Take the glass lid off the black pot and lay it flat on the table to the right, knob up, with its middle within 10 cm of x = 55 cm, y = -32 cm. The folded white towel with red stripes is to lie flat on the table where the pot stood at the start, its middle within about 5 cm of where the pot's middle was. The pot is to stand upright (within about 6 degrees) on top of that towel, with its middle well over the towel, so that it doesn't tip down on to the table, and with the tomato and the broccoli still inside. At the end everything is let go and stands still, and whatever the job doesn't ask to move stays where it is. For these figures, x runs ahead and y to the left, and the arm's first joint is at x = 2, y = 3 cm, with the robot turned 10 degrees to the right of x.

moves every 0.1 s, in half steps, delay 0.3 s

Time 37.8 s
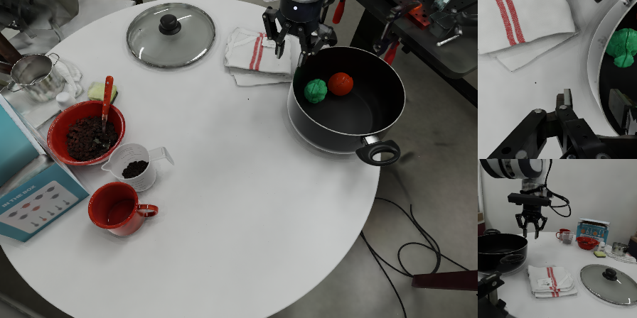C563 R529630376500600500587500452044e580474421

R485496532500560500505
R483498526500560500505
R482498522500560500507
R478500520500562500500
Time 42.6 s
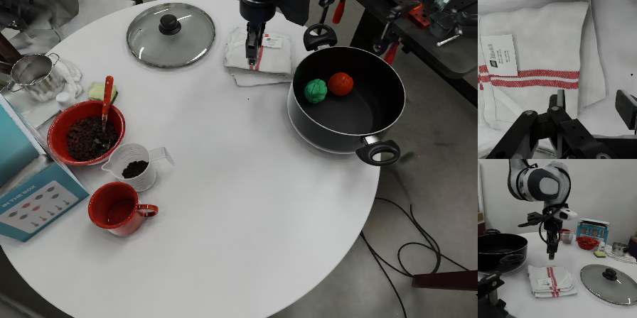C563 R512648394500600500479500402056e568488414

R487566489
R487550487
R487534487
R489520487496502498500
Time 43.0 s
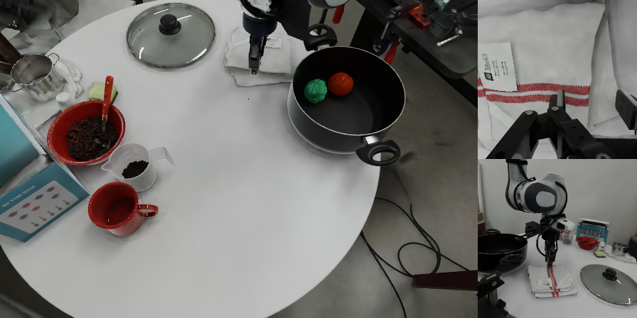C563 R514658396500600502480502402056e564494412

R489512487494502499460
R491508489494502499460
R491510489496502498460
R495510490496502498460
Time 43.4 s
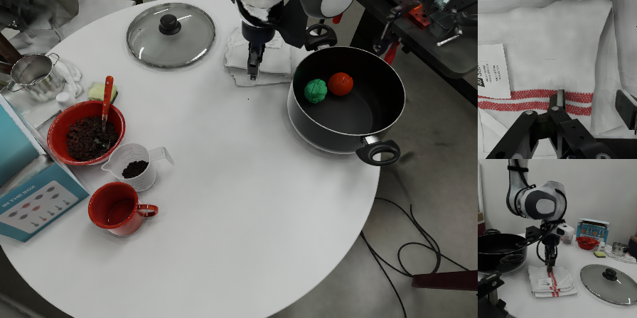C563 R513662395500600502480502402056e562498411

R499510488498502498466
R501510490498502498468
R501510492498502498468
R501510494498500498468
